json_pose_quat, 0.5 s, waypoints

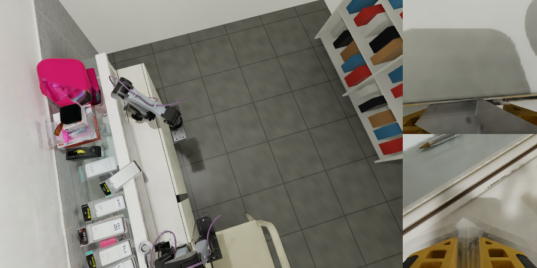R 250 -519 18, 57 -42 -71, -57 -82 3, 14. L 278 311 158, 70 -7 -71, -7 -100 3, 44. Camera -32 80 1418, -7 -23 -97, -96 29 0
{"right": {"position": [0.250, -0.519, 0.018], "rotation": [0.125, 0.884, -0.273, 0.358], "gripper": 0.014}, "left": {"position": [0.278, 0.311, 0.158], "rotation": [0.027, 0.925, -0.027, 0.378], "gripper": 0.044}}

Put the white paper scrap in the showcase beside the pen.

{"right": {"position": [0.262, -0.519, 0.016], "rotation": [0.086, 0.906, -0.157, 0.384], "gripper": 0.013}, "left": {"position": [0.280, 0.317, 0.162], "rotation": [0.008, 0.926, -0.017, 0.378], "gripper": 0.041}}
